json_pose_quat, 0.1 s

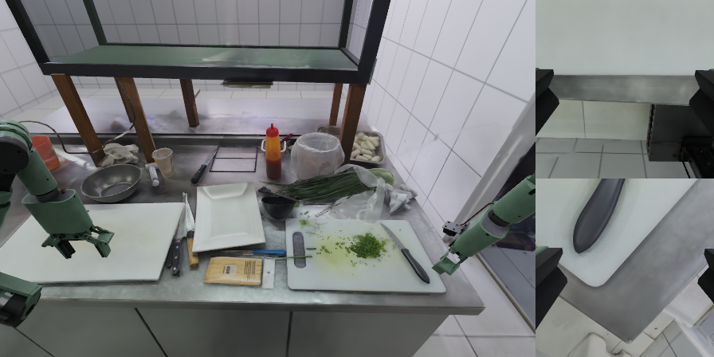R 489 -448 81, 23 1 -97, 63 -76 14, 75. L 501 449 93, -2 -1 -100, 2 -100 1, 75. Base. Head 0 37. Camera 101 -1 631, 80 0 -60, -1 -100 -1
{"right": {"position": [0.489, -0.448, 0.081], "rotation": [0.035, 0.932, 0.344, 0.109], "gripper": 0.075}, "left": {"position": [0.501, 0.449, 0.093], "rotation": [0.005, 1.000, 0.011, -0.008], "gripper": 0.075}, "base": [0.000, 0.000, 0.000], "head": [0.000, 0.653]}

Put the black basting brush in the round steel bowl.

{"left": {"position": [0.501, 0.450, 0.093]}, "base": [0.005, -0.009, 0.005]}
